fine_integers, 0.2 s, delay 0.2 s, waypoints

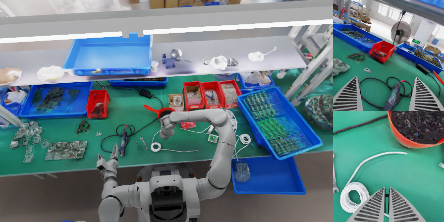R 474 -27 69, 15 6 -99, 25 -97 -2, 7. L 346 362 231, 91 22 -36, 34 -89 30, 119. Camera -148 -3 1407, 54 -3 -84, -8 -100 -2
47449,-2712,6909,-30680,-3871,-2434,698,34592,36232,23107,24415,7147,17520,11916

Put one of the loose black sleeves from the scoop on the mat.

45492,-2329,4095,-30719,-3924,-2186,199,34581,36248,23143,24411,7137,17515,11919
